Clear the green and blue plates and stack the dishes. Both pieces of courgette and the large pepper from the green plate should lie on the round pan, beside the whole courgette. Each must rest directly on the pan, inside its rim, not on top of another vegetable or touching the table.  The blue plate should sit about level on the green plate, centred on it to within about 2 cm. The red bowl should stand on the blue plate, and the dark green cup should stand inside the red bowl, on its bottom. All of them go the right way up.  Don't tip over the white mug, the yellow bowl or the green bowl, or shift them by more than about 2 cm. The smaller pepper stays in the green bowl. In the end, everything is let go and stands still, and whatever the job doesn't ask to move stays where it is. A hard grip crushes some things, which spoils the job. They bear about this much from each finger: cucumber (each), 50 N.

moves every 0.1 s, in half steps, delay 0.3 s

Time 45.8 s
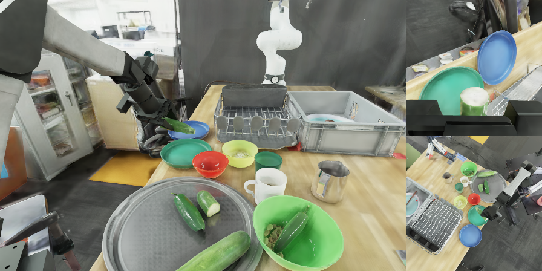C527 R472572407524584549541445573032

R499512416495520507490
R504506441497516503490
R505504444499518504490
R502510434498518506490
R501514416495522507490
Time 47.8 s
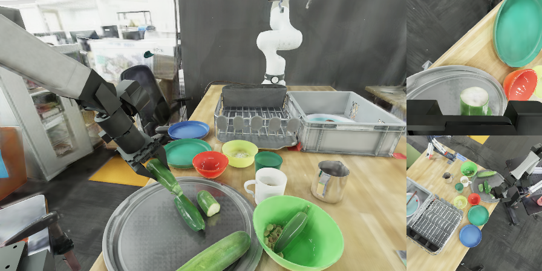C527 R470582352530592526572460557032

R494526422493518506490
R496520449496512505490
R499522465496510505490
R501526470497510503490
R498532467496510505490
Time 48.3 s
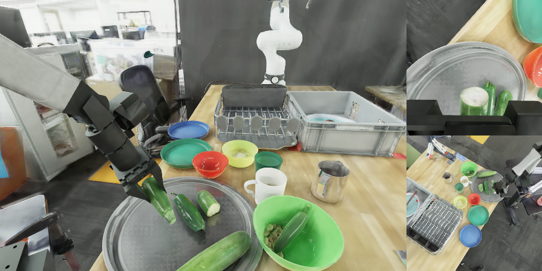C527 R469586337529594519579465551032

R495532468495510507490
R497522480496508505490
R498524488497506503490
R498528493497504503490
R495532490496504505490
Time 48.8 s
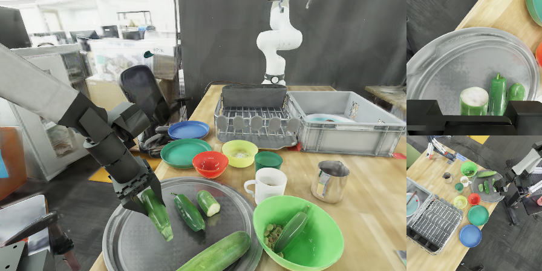C527 R469589332529594517581466547032

R494536487493504508490
R492538486493506508490
R494540489493506508490
R494534489493504508490
R492528486493504508490
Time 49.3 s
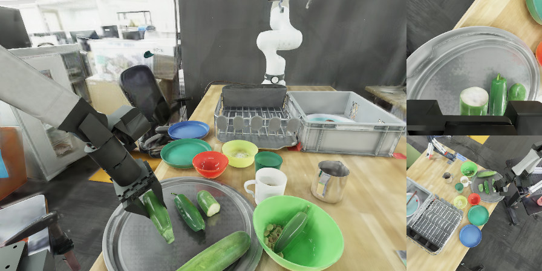C527 R470591332530594518581465546032

R494522489493504506490
R494520489493504506490
R494520489493504506490
R494520489494502504490
R497516492496502505490
R498508495
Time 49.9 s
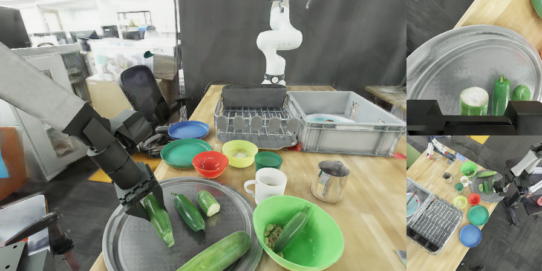C527 R469593332529594517582466545032

R501504498
hold
hold
hold
hold
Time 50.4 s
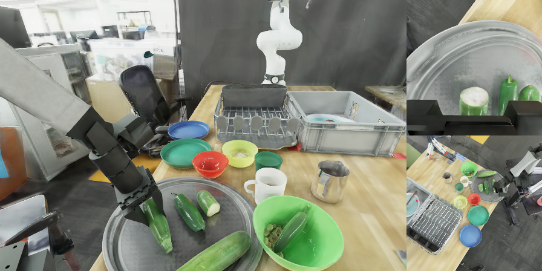C527 R469596330528595515584469545032

R501498503500500500522
R501498503500500500522
R501498503501500498516
hold
hold
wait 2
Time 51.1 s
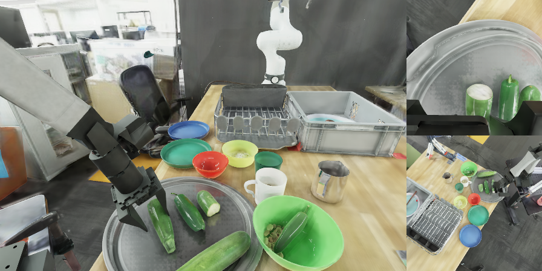C527 R469596330528595514584469545054

R504488506503500497500
R508476512509500495500
R507470509509500493500
R506466511509500493500
R502464507509498493500
R499462502507498494500
R497452501509498493500
